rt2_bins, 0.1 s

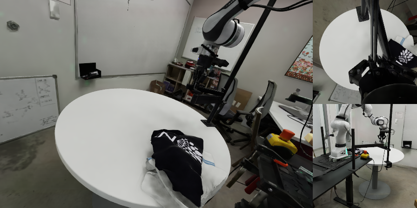R 557 -261 123, -4 6 -100, -67 74 7, 19. Camera 378 452 274, 43 -80 -41, -79 -56 26

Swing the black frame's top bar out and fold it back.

0 132 119 128 128 128 114 254
